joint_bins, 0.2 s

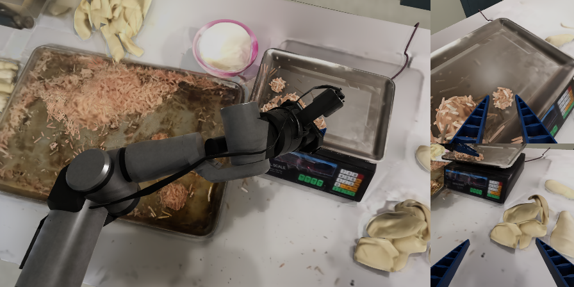R joints 51 -44 -70 -130 63 -66 52, 239 -408 142, 74 33 -58, 37 -93 -5, 101. L joints -86 22 -52 -75 -127 -56 -117, 548 -165 133, 57 -55 -61, -70 -72 0, 39. Camera 204 -11 820, 32 8 -94, 25 -97 0

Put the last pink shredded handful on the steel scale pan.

128 128 128 128 128 128 128 255 125 141 134 105 132 113 118 175
